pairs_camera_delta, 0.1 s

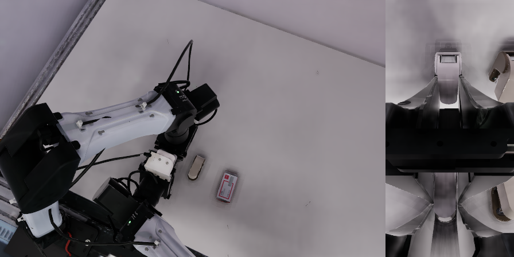R -66 95 746, 38 -66 65, 91 39 -13, 27. L -55 68 743, -2 33 94, 91 40 -12, 22. Camera 759, 1 -31 -95

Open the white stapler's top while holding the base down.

R: grip=-27 | L: position x=+0 y=-5 z=-7 rotation rx=-0.2 ry=-0.6 rz=+0.2 grip=-4
